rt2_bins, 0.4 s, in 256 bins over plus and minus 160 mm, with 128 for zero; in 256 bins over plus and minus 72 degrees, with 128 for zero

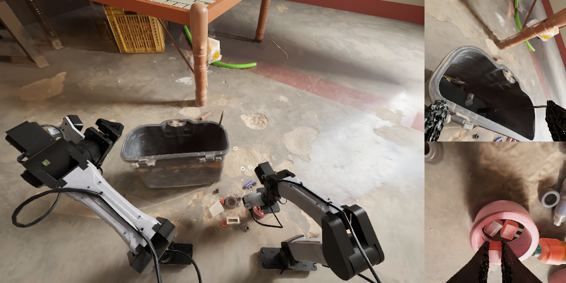R 184 -158 50, -1 -1 -100, 98 18 -1, 13. L 236 361 427, 87 -9 -49, 34 -62 71, 94. Camera -101 56 850, 62 2 -78, 4 -100 1

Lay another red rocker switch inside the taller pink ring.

0 127 129 123 128 128 128 235 128 128 128 128 128 128 0
